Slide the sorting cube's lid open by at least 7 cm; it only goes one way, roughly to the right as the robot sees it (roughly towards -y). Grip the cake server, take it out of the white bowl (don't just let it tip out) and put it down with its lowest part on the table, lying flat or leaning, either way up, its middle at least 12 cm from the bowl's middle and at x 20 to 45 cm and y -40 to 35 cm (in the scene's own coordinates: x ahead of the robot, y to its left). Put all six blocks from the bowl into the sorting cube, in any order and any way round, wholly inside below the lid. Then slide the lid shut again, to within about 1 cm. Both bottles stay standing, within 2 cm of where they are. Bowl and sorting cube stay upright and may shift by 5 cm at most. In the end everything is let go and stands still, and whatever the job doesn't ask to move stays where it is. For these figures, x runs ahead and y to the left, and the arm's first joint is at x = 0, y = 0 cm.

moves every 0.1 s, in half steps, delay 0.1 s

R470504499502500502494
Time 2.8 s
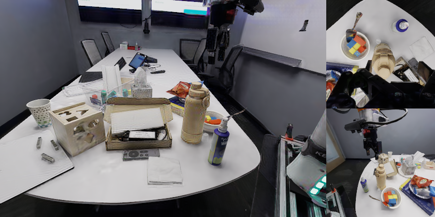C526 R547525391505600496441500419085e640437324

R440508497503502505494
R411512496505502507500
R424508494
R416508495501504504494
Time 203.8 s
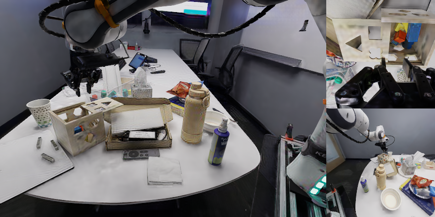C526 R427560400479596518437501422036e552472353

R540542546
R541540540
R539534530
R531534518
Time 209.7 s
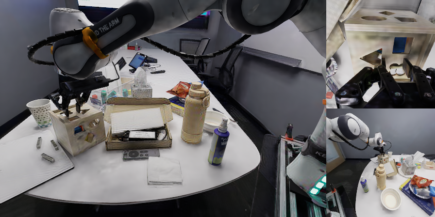C526 R417576389476596515439497421036e545485351

R489564492503506494500
R493564495503506494500
R495564495503506494500
R495564495503506496500
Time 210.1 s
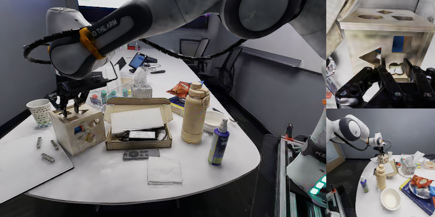C526 R416576389476596515439498421036e545486351

R497564495503504496500
R500500500500500500500
hold
hold
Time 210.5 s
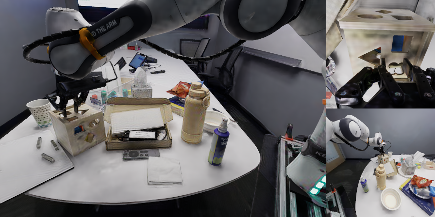C526 R416576389476596515438497421036e545487351

hold
hold
hold
hold
hold
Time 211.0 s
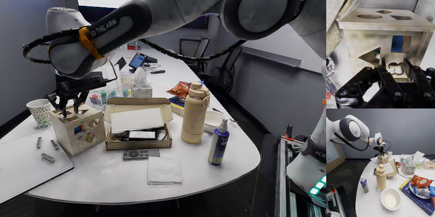C526 R416576388476596515439497421036e545486351

R502466500
R502432500
R515400495502500498515
R530380489500500498515
R558370482501500496540
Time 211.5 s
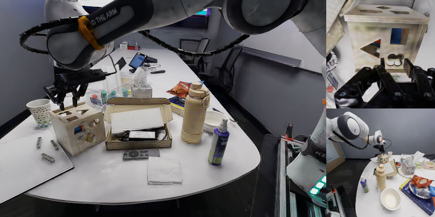C526 R415567389475595515439496421043e546483350

R584370477499500496538
R577412478499500494535
R564452481499500494529
R545488488499502492520
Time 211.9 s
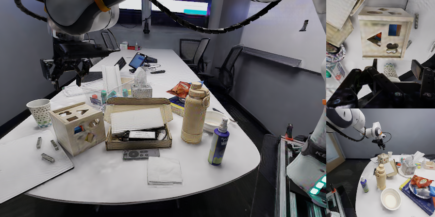C526 R421548387473595515439495421070e553470348

R530508493501502494511
R519512495
R513508496
R509500498
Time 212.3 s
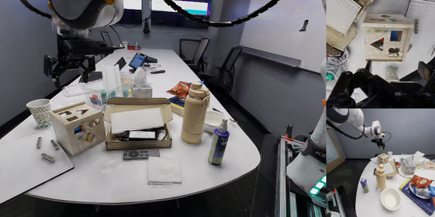C526 R425549386476596514439496421085e555466347

R504494499
R502494500
R500496502
hold
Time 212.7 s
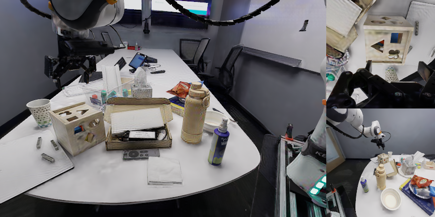C526 R426548386476596515439497421085e556466347

R497502504
R496502501
R496502501
R496502501
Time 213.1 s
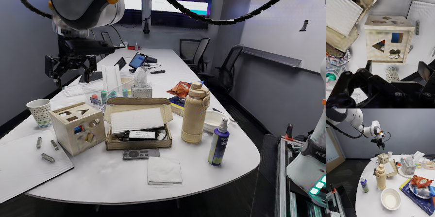C526 R426548386477596515438497421085e556465347

R496502501
R496502499
R496502499
hold
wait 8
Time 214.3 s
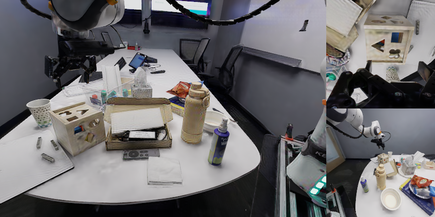C526 R426548386476596515438497421085e556465347

hold
hold
hold
hold
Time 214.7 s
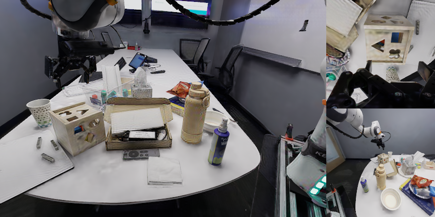C526 R426548386476596515438497421085e556465347

hold
hold
hold
hold
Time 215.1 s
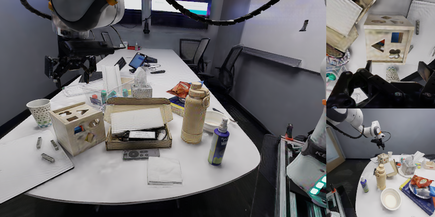C526 R426548386476596515438497421085e556465347

done
